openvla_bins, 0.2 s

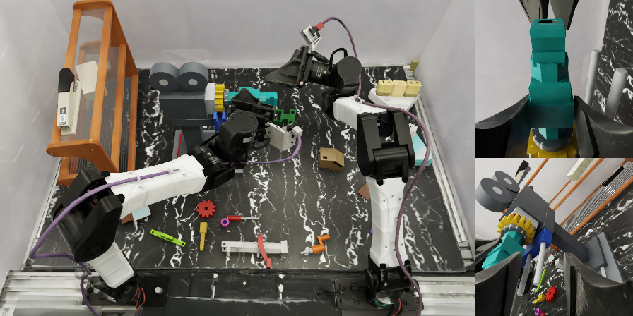R 84 -212 923, -98 -21 -5, -1 -16 99, 45. L 22 -139 862, 34 -70 62, 3 67 74, 40. Camera 921, -4 -52 -85

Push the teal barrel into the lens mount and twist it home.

128 128 128 128 128 128 134 128 128 128 144 130 128 0
